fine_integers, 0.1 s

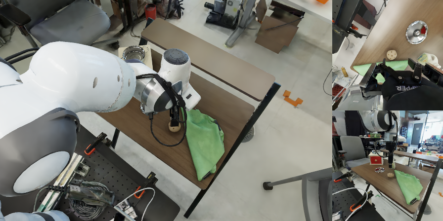R 585 -33 98, -2 -2 -100, 72 69 -3, 80. Camera 265 -275 915, 35 30 -89, 65 -76 0
58526,-3293,9806,-12312,-28749,359,8014

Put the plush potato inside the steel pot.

58215,-3871,8686,-12901,-28643,12,8016
